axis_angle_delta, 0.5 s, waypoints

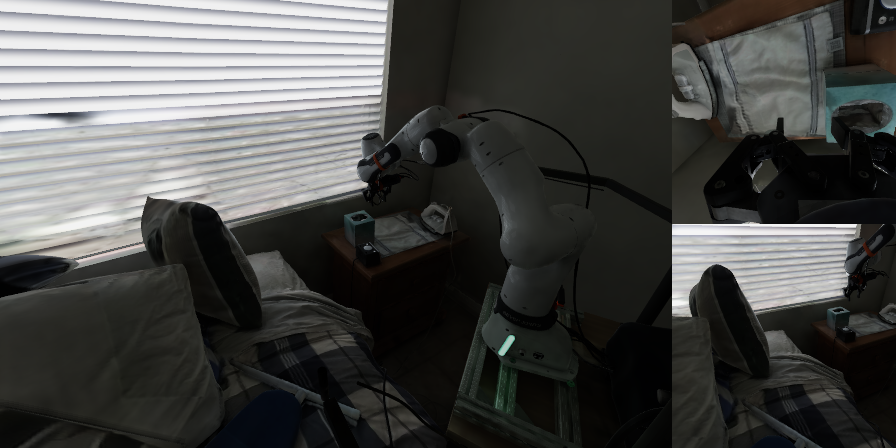R 616 -487 206, -2 -31 -95, 66 71 -25, 60. Camera 98 761 816, 45 -75 -48, -86 -51 0

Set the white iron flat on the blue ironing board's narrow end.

position: -9.2 1.9 9.1; rotation: -0.55 0.69 -0.48 35.5; gripper: 7.4
